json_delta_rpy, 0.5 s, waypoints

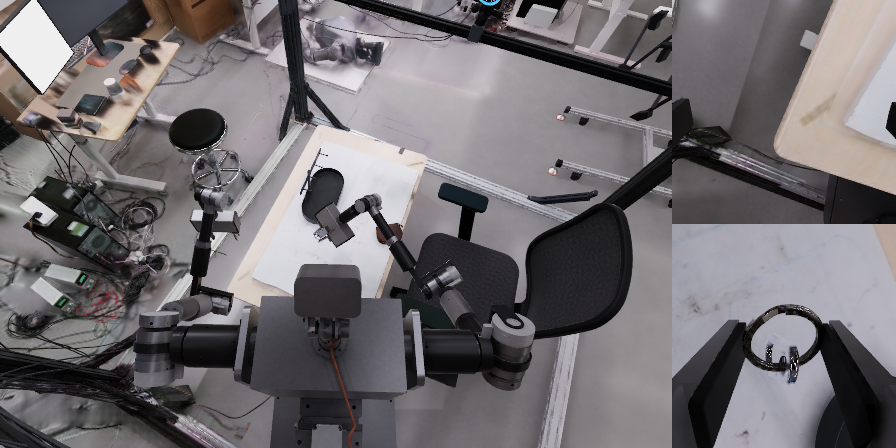R 505 73 118, 1 54 -84, 72 58 38, 29. L 466 428 173, -2 2 -100, 1 -100 -2, 82. Camera -142 -20 1408, 48 2 -88, 2 -100 -1

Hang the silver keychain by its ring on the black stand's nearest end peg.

{"right": {"position": {"x": 142.2, "y": 3.1, "z": 65.7}, "rotation": {"roll": 29.2, "pitch": 34.3, "yaw": -38.0}, "grip": 0.31}, "left": {"position": {"x": 1.8, "y": 2.0, "z": 1.8}}}
